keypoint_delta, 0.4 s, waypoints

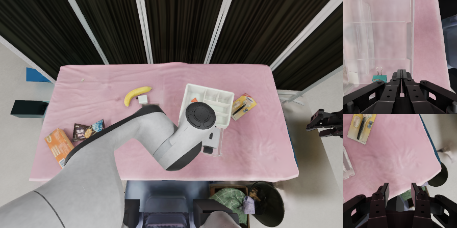R 483 490 134, 0 100 0, 88 1 -47, 35. L 62 643 123, -1 100 1, -24 0 -97, 1. Camera 839, 0 93 36, 100 0 0

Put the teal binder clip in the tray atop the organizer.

R500500500496500502504500498 L490507533493501467511497545
